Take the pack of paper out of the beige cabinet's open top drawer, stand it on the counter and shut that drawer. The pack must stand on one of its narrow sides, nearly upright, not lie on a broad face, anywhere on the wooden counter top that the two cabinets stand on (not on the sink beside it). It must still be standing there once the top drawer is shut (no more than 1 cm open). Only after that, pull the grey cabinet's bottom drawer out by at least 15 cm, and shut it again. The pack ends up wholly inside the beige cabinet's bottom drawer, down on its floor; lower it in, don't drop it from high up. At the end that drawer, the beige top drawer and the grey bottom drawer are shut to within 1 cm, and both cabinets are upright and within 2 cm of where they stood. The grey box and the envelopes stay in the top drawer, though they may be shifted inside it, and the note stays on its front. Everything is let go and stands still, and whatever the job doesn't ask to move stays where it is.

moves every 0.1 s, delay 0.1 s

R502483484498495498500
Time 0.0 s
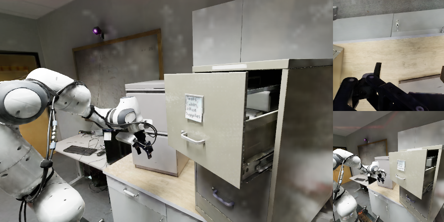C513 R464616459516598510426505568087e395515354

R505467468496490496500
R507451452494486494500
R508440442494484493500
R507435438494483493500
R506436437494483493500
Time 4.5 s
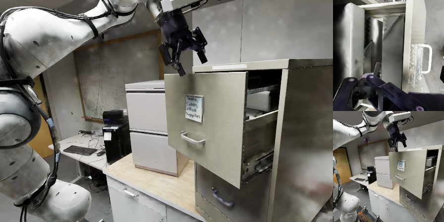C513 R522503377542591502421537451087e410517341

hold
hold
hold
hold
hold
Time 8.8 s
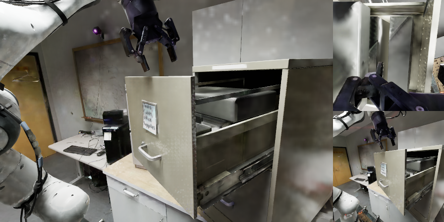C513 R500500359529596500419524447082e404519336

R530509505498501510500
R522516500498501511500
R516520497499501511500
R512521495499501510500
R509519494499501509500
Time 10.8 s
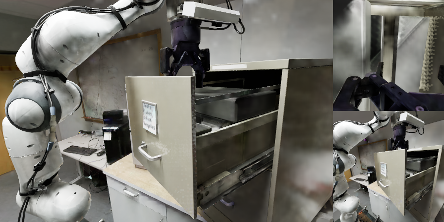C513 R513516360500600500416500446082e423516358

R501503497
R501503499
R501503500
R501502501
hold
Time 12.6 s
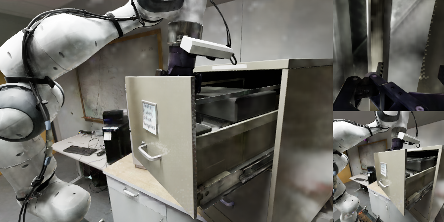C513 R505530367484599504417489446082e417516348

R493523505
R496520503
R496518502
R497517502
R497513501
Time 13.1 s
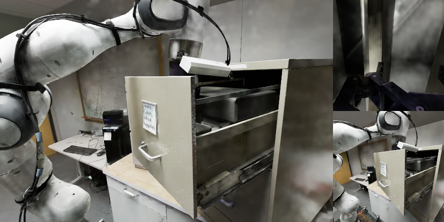C513 R503539368481598506417487446082e413517342

R497511501
R497510501499501497500
R497510500499501497500
R497511500499501497500
R498511500499501497500
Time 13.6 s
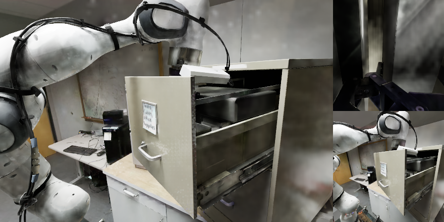C513 R503543369481598507417488445082e411518339

R498509500499502497500
R498506500499502497500
R498503500499502497500
R497502500498501497500
R497502500498501498500
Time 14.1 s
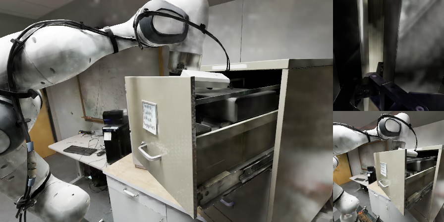C513 R503545369481598507417488445082e410518338

R497502500
R497501500
R496501500
R496501500
R496501499
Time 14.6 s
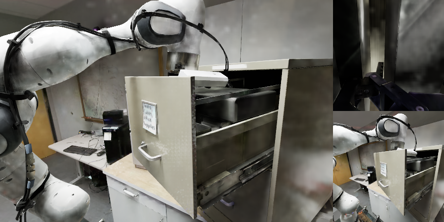C513 R503546369484599506416490446082e409519336

R496501499
R496500499
R496500499
R496500499
R499501501502500498487
R501501502504500495487
R502501502504500495460
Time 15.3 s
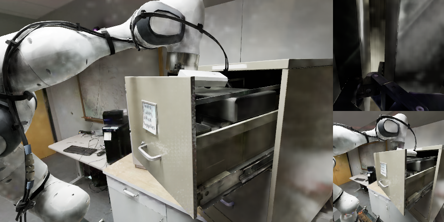C513 R503546369485599507416490446074e409519335

R504500502503500495460
R506499503502500496460
R505500502501500498460
R504501502500500499460
R504502502500500499460
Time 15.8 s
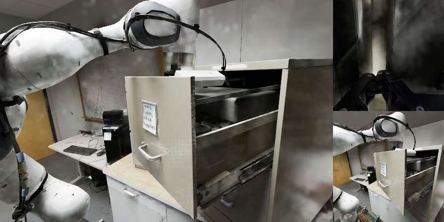C513 R502545369488599509416495446056e407520331

R504502502500500499460
R504502502
R504502502
R504502502
R504502502
R505481502501500497490
R506459502503500496490
R507438503504501494490
R508417503505501492490
R506422504505500493490
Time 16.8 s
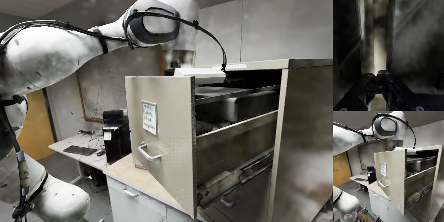C513 R503542369490599510415497447056e407520332

R503414505506499490490
R500410505507498489490
R499423504506497490490
R494416501508497486490
R489410498510497481490
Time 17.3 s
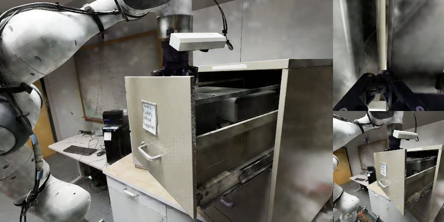C513 R506525369497599516414506449055e411518338

R490423500509497483490
R485417498511497480490
R480412498513496478490
R482426500511496481490
R478419498513497478490
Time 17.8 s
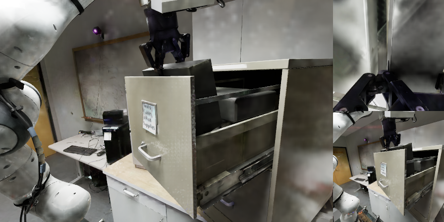C513 R503504366515595526417526451055e411518338

R476414496514497476490
R482427498511498480490
R476421496513499478490
R471418495513499476490
R476430499511499479490
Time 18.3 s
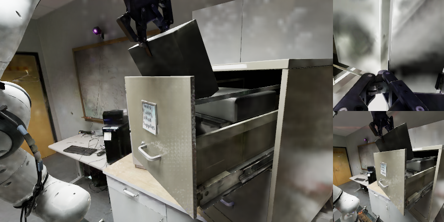C513 R496486362530588537424545453055e408519334

R470431506511500480490
R466434513511500480490
R465444526510501483490
R466454535508501486490
R469466541506500489490
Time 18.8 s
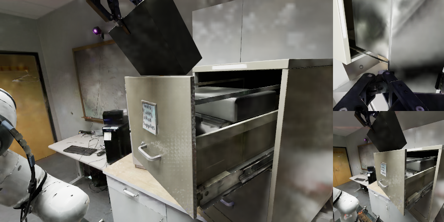C513 R482472364541580543432559457055e401520332

R482473532505500491490
R485475532505500491490
R484475533506501491490
R479474537506501491490
R483473530506500491490
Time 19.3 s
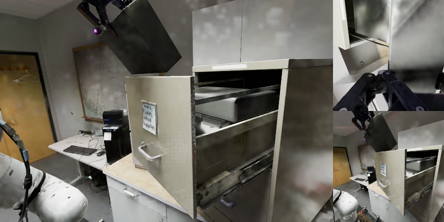C513 R472472376542580543432559457055e394521331

R481473531506500491490
R481472531507500491490
R479472535507500491490
R484471529507500492490
R483471531507500492490
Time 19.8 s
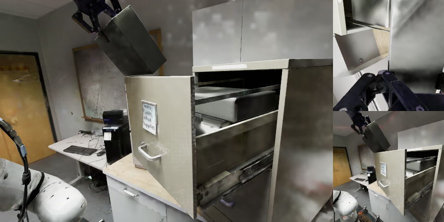C513 R462473388543580542433560456055e389522330

R482471533507500492490
R479470537508499492490
R484470530508499492490
R483469531508499493490
R481469533508499493490
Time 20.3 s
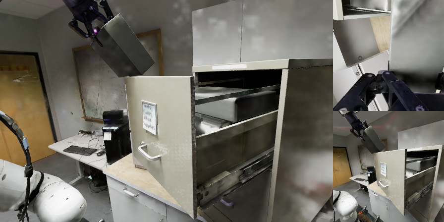C513 R453474400544580541433560456055e386522331

R479469536509499493490
R483468532509499493490
R486468529509498494490
R490467525508498494490
R493467522508498494490
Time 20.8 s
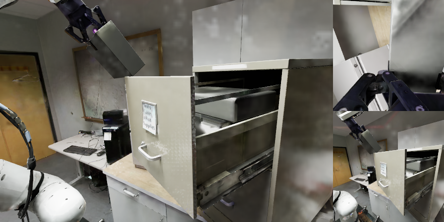C513 R443475410545579541433561456055e383522333

R495466521509498494490
R497465519509499494490
R498465517509499495490
R500465515509498495490
R500465514509498495490
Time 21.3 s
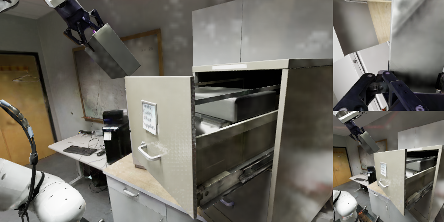C513 R439475415546579541434561457055e383522334

R500465514509498495490
R499465514508498495490
R500465512508498495490
R502465509509498495490
R504464507509498495490
